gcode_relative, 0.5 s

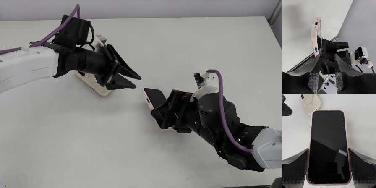R 263 -77 98, 80 45 -39, 22 -83 -51, 75. L 336 12 153, 20 -80 -56, 29 -50 82, 27. Camera -108 24 707, 58 -5 -81, -5 -100 2

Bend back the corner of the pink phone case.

T1 G91 G1 X-0.5 Y0.3 Z-34.9 A-1.2 B0.9 C0.4 S62.4
T2 G91 G1 X6.3 Y-15.6 Z-36.4 A0.1 B0.1 C-0.1 S26.8
